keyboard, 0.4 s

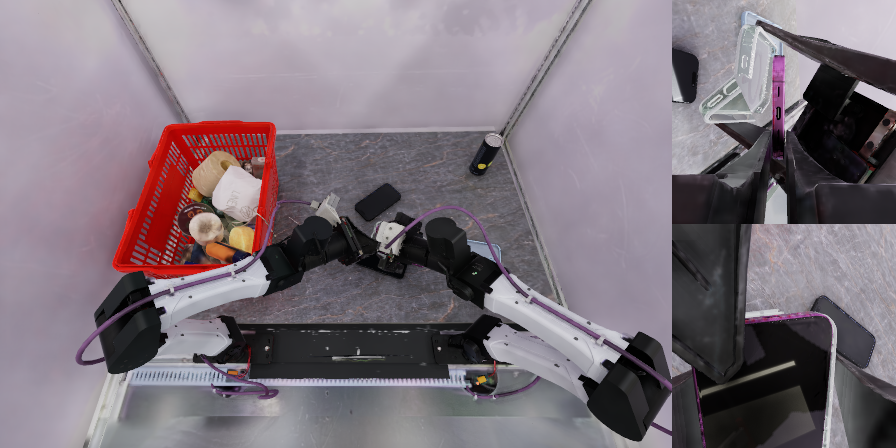R 102 688 343, -73 41 54, 35 -45 82, 78. L 75 650 309, 79 35 50, 45 -89 -9, 8. Camera 851, -2 87 49, 100 3 0

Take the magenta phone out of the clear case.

R> d47 f23 s6 x13 L> x8
